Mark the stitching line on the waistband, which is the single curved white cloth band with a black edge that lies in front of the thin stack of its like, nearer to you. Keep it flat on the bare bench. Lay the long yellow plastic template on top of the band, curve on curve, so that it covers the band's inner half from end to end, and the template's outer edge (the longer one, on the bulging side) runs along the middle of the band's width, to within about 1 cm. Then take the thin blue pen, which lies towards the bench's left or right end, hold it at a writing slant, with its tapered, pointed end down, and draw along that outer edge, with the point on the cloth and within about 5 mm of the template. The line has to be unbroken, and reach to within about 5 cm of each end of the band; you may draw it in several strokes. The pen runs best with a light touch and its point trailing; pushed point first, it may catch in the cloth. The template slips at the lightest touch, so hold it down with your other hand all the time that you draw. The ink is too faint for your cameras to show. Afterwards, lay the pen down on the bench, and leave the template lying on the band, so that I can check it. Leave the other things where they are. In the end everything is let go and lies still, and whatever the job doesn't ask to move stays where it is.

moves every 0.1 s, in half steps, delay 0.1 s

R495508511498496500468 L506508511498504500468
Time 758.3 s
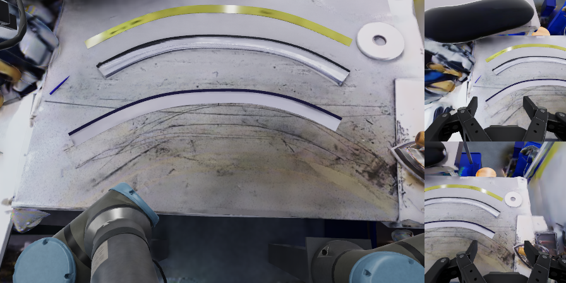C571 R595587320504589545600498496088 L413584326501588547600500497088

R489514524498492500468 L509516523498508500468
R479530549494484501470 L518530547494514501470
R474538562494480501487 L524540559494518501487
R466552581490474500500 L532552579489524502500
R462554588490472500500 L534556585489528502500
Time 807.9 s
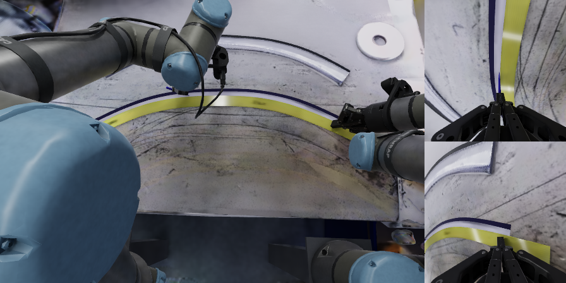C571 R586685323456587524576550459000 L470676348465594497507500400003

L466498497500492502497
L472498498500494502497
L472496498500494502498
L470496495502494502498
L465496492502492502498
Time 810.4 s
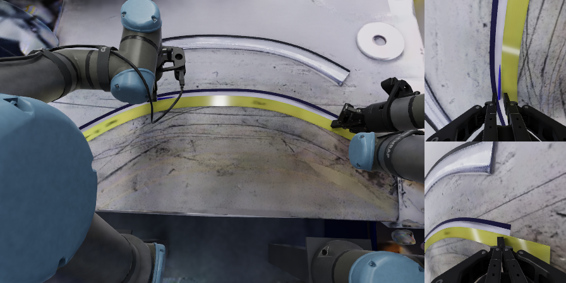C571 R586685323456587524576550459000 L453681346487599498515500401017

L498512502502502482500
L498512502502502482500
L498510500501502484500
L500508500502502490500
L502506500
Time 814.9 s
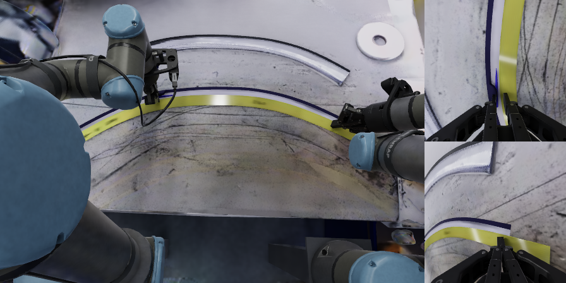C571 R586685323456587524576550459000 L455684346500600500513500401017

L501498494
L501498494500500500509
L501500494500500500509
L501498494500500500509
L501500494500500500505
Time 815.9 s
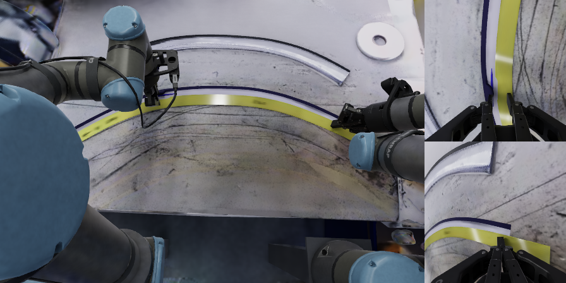C571 R586685323456587524576550459000 L455684345500600500513500401031

hold
hold
hold
hold
hold
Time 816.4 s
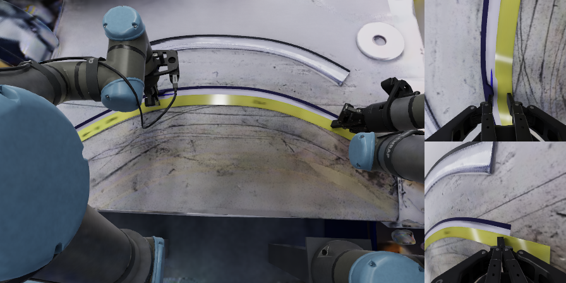C571 R586685323456587524576550459000 L455683344500600500513500401031

hold
hold
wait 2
L501500494
L502500490
L502500490
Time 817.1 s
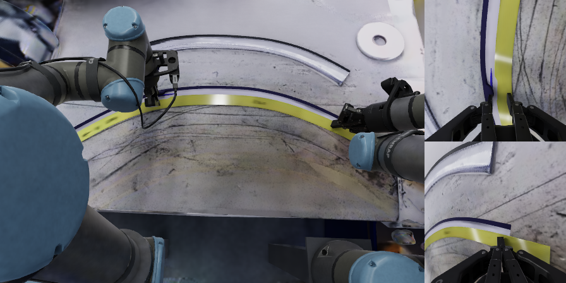C571 R586685323456587524576550459000 L456683344500600500513500401031

L502500492500500500508
L502500492500500500508
L502502490500500500507
L501502494
L501502494500500500511
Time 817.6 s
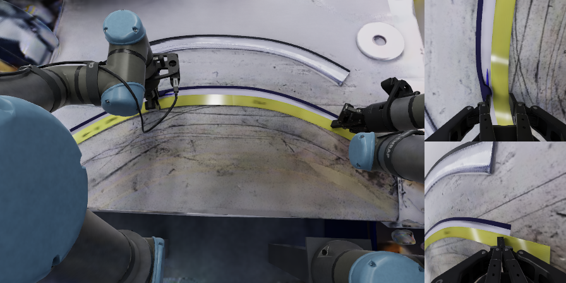C571 R586685323456587524576550459000 L456684342500600500513500401039

L501500494500500500511
L502502492500500500510
L501502494
L501502494
hold
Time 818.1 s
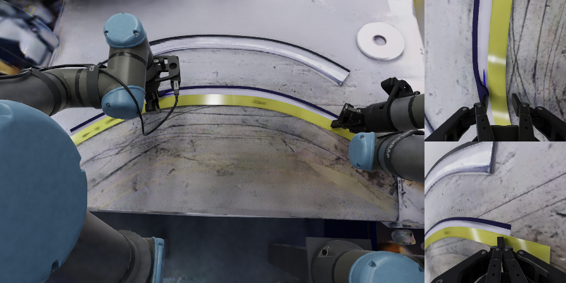C571 R586685323456587524576550459000 L456684341500600500513500401050

L501502496500500500511
L501502496500500500511
L501502494500500500510
L501502496
L501502496
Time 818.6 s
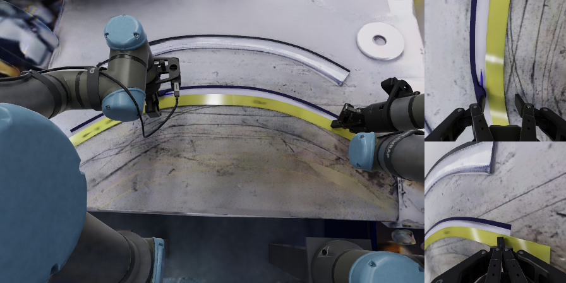C571 R586685323456587524576550459000 L456684340500600500513500401061

L501502496
L501504496500500500511
L500504498500500500511
L500506498500500500511
L500506498
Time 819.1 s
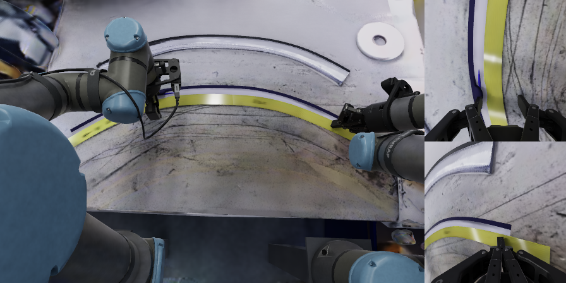C571 R586685323456587524576550459000 L457685339500600501513501401072

L500504498
hold
hold
hold
hold
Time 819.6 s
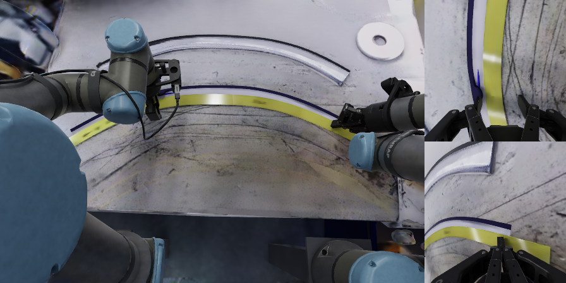C571 R586685323456587524576550459000 L457685339500600501513501401072

hold
hold
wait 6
R500498498
R500492498
R498482498
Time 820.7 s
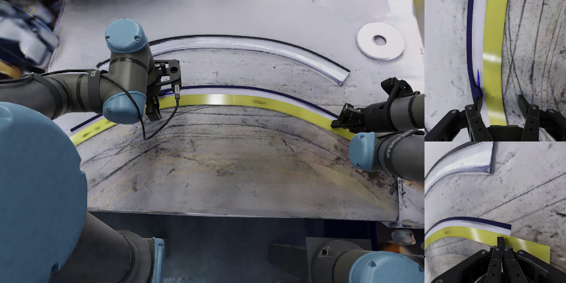C571 R586685323456587524576550459000 L457685339500600500513500401072

R496472501500498502500
R464456515502492502500
R432446528503486505500
R402452538503484505500
R395468538501484504500
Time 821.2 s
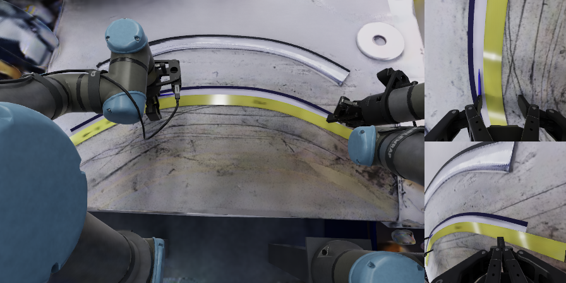C571 R578677326453586522578551463000 L457685339500600500513500401072

R389484539502484502500
R387488539503484503500
R387494539503484505500
R386496536501484504500
R386498536501484504500
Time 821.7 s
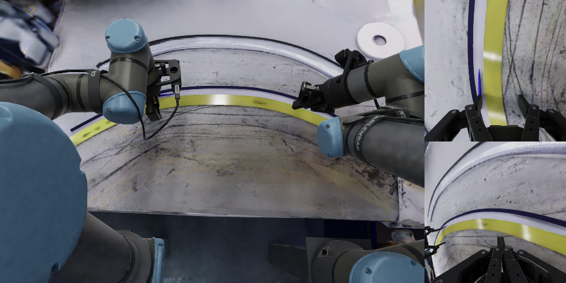C571 R553674334449584517580554474000 L457685339500600501513500401072

R384500534501484504500
R386502534501484504500
R384506532501482504500
R385506530501484504500
R383508527501484504500
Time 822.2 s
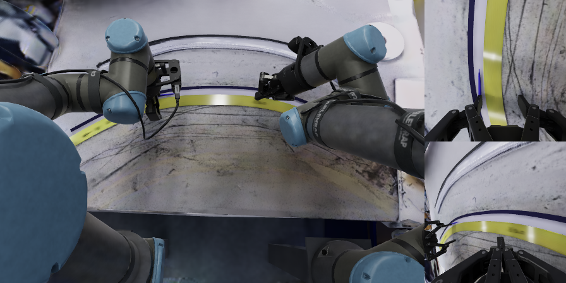C571 R527674341444582510581557485000 L457685339500600501513500401072

R384510526501484504500
R382514523501482504500
R384518517501484504500
R382518513499484504500
R394520505499486504500
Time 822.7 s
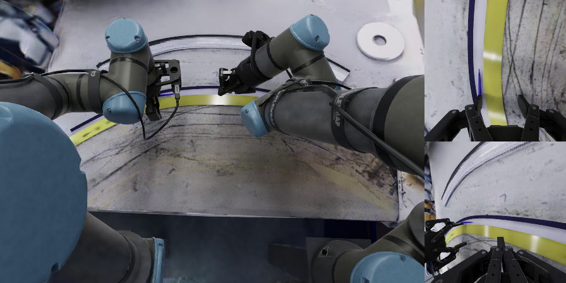C571 R501678346441580504580559496000 L457685339500600501513500401072

R405520502499486504500
R429520497501490504500
R443514498502492502500
R464510496500494502500
R474506498
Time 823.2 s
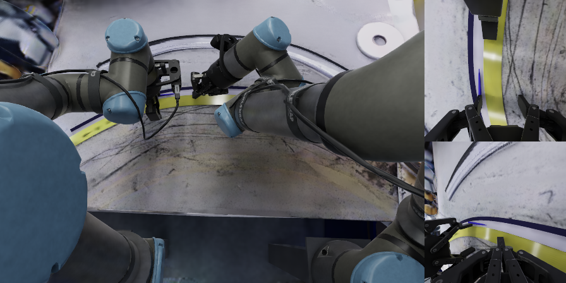C571 R483682346439579498579561503000 L457685339500600501513500401072

R488504499
R494502501
hold
hold
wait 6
R500502500 L503502495498500500515
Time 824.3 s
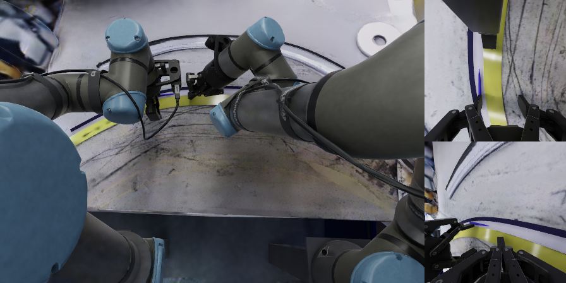C571 R481682346438579497579562503000 L457685339501600501513500401072

R500502498 L506502489496500501515
R500504498 L509502486496500501514
R500504498 L507500487
R500504498 L506500489498500500500
R500504498 L505500487
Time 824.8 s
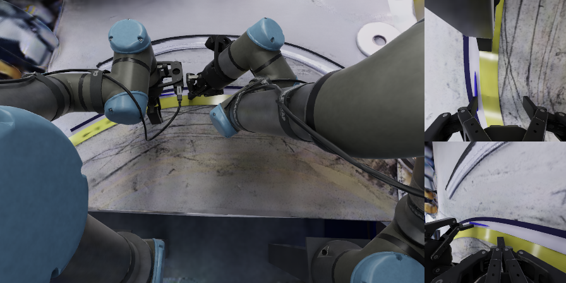C571 R481683346438579497579562503000 L458686337500600498513498401087

R500504498 L506500489496502499500
R500506498 L506500491
R500504498 L506500491
R500504498 L504500493498500500500
L504500493
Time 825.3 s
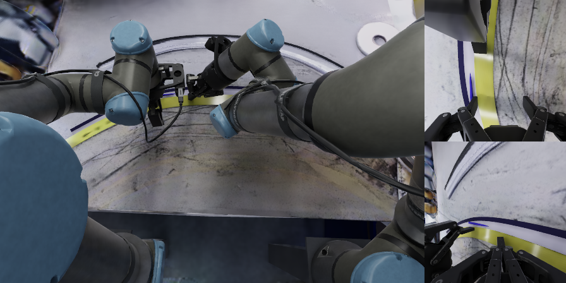C571 R481683346438579497579562503000 L459686335500600496512496401087

R500504500 L503502497
R500504500 L502504498
R500504500 L500506498
R500502500 L500506498
R500504500 L500506498
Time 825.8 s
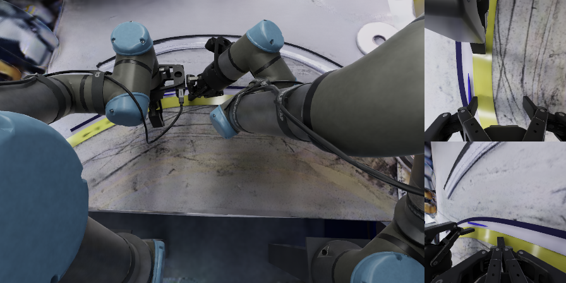C571 R481684346438579497579562503000 L459686334500600496512496401087

L500506498
R500504500 L500506498
L500506498
R500504500 L500506500
L500506500
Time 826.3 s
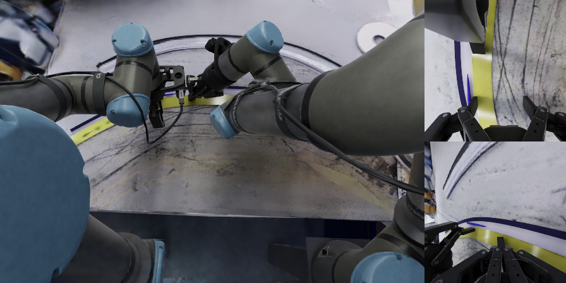C571 R481685346438579497579562503000 L459687334500600496512496401087

R500504500 L502504502
hold
hold
hold
hold
